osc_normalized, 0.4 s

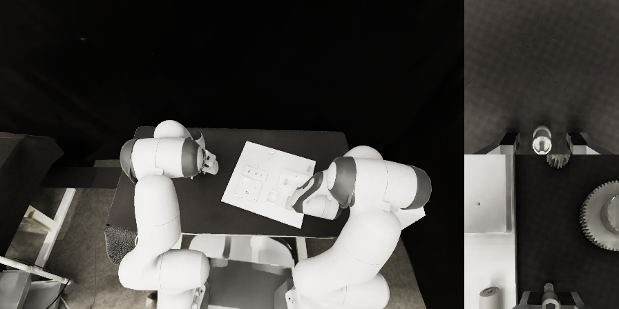R 372 -295 29, 1 0 -100, -30 -95 0, 11. L 532 259 17, 0 0 -100, -28 -96 0, 38. Camera -145 49 1152, 57 4 -82, 7 -100 1

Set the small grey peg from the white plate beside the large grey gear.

[0.005, 0.001, 0.001, -0.001, -0.009, 0.000, 0.07, 0.000, 0.000, 0.000, 0.000, 0.000, 0.000, 0.04]
